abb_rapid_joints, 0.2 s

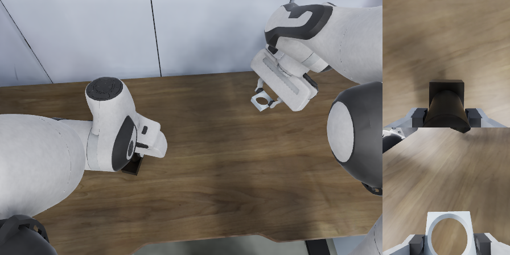R joints 22 15 -27 -121 36 112 -99, 513 -211 113, -22 46 -86, 88 47 2, 45. L joints -10 -11 0 -159 -1 150 54, 381 183 84, 2 -1 -100, -31 -95 0, 36. Camera 16 49 803, 51 -4 -86, -8 -100 0
T_ROB_R: MoveAbsJ [21.9,15.0,-27.1,-121.0,35.7,112.2,-99.4], vmax, fine, tool0;
T_ROB_R: g_MoveTo 45.4;
T_ROB_L: MoveAbsJ [-10.1,-10.7,0.1,-159.0,-0.7,149.6,53.5], vmax, fine, tool0;
T_ROB_L: g_MoveTo 36.1;

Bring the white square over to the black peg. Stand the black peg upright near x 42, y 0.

T_ROB_R: MoveAbsJ [22.2,19.1,-25.0,-115.9,34.2,108.8,-100.7], vmax, fine, tool0;
T_ROB_R: g_MoveTo 32.0;
T_ROB_L: MoveAbsJ [-12.9,-4.1,-3.3,-152.7,-0.9,148.4,50.4], vmax, fine, tool0;
T_ROB_L: g_MoveTo 22.0;
